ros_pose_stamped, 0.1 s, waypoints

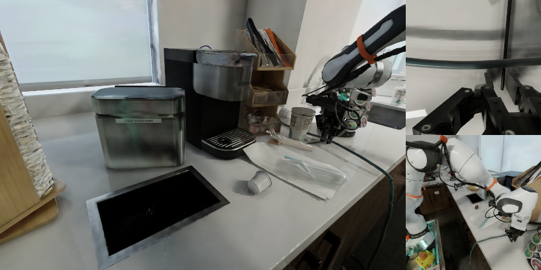R 548 -341 13, -3 0 -100, 97 -23 -3, 25. Camera 267 487 351, 73 -54 -43, -58 -81 4
pose: {position: {x: 0.5481, y: -0.3405, z: 0.0133}, orientation: {x: -0.784, y: -0.620, z: 0.011, w: 0.012}}
gripper: {position: 0.0246}

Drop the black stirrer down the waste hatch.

pose: {position: {x: 0.5529, y: -0.3420, z: 0.0086}, orientation: {x: -0.785, y: -0.619, z: -0.001, w: 0.001}}
gripper: {position: 0.0241}
